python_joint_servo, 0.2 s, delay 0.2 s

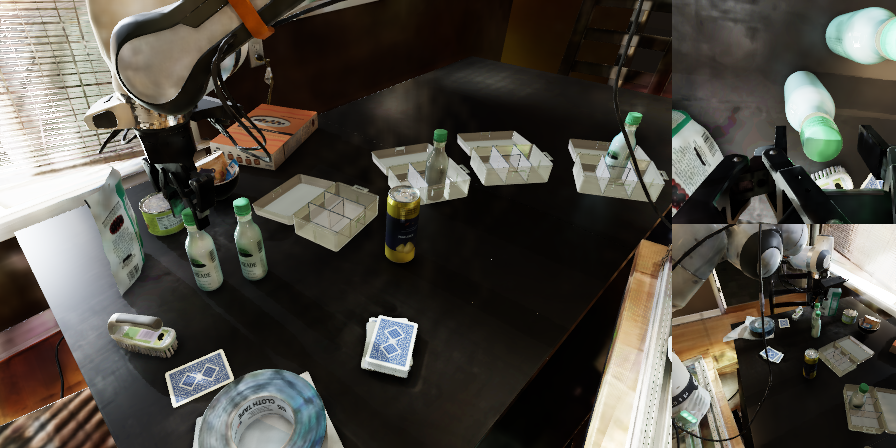R joints 0 54 23 -71 -21 121 -65, 723 202 154, -1 1 -100, -100 -1 1, 56. Camera 195 495 546, 49 -63 -60, -80 -60 -3
arm.servo_j([0.001, 0.942, 0.400, -1.245, -0.365, 2.114, -1.127])
arm.gripper.move(0.056)

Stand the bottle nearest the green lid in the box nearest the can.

arm.servo_j([0.004, 0.938, 0.393, -1.258, -0.370, 2.131, -1.123])
